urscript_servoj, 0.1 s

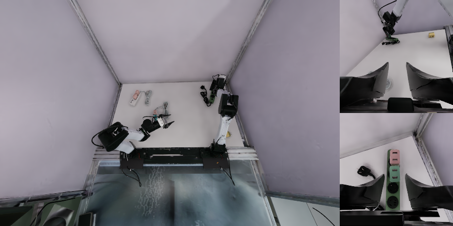R joints -10 132 93 5 8 6, 601 -426 64, 81 -27 -52, -32 -95 -1, 59. L joints -47 83 14 72 17 17, 224 9 169, 44 -90 7, -84 -44 -31, 47. Camera -190 -9 958, 50 3 -86, 0 -100 -4
servoj([-0.1756, 2.2954, 1.6292, 0.0896, 0.1356, 0.1023]) # right
rq_move(74) # right
servoj([-0.8262, 1.4451, 0.2484, 1.2608, 0.2890, 0.2986]) # left
rq_move(109) # left

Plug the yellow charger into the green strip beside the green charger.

servoj([-0.1774, 2.2053, 1.6932, -0.0448, 0.1343, 0.1110]) # right
rq_move(71) # right
rq_move(106) # left
